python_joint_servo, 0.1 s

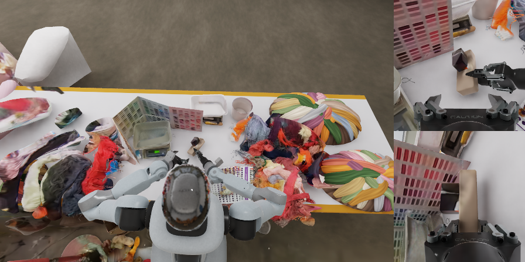R joints -32 50 -45 96 125 23 8, 505 1 49, 74 49 -47, -26 -43 -86, 34. L joints 47 -40 16 -124 -63 40 -32, 428 75 133, 61 -37 -70, -52 -86 0, 90. Camera -94 -24 1378, 50 2 -87, 6 -100 2
right.servo_j([-0.550, 0.881, -0.786, 1.670, 2.179, 0.405, 0.148])
right.gripper.move(0.034)
left.servo_j([0.824, -0.694, 0.276, -2.171, -1.095, 0.695, -0.561])
left.gripper.move(0.090)

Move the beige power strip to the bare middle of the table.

right.servo_j([-0.560, 0.901, -0.784, 1.644, 2.179, 0.409, 0.120])
right.gripper.move(0.016)
left.servo_j([0.799, -0.713, 0.304, -2.154, -1.097, 0.708, -0.571])
left.gripper.move(0.089)
